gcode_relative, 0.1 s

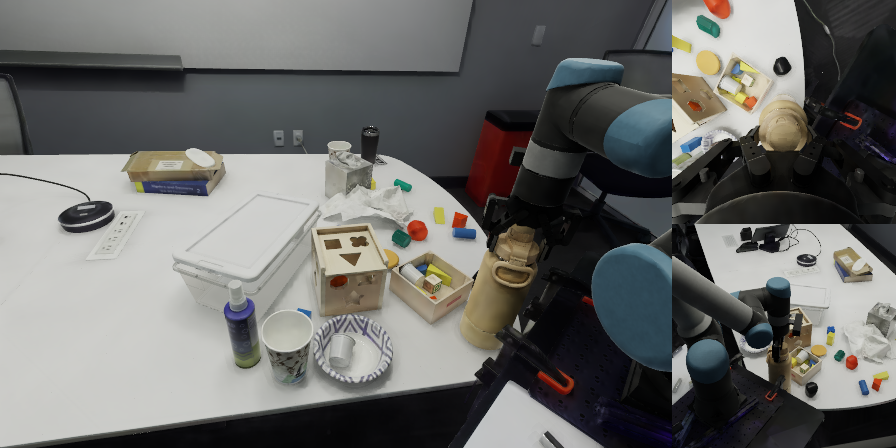R 276 -55 224, -1 1 -100, -91 -41 1, 69. Camera 173 519 590, 57 -61 -56, -71 -70 4

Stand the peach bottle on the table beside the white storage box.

G91 G1 X-0.1 Y0.2 Z7.8 A0.0 B0.0 C0.0 S28.9
